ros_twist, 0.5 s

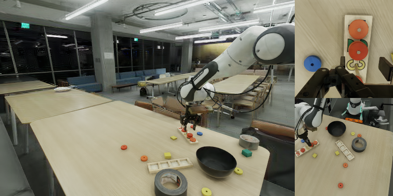R 595 -227 66, 2 3 -100, 55 83 3, 56. Camera 189 554 508, 69 -68 -26, -71 -71 -1

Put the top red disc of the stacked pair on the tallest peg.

twist: {linear: {x: 0.000, y: -0.001, z: -0.041}, angular: {x: 0.00, y: -0.01, z: 0.00}}
gripper: {position: 0.056}
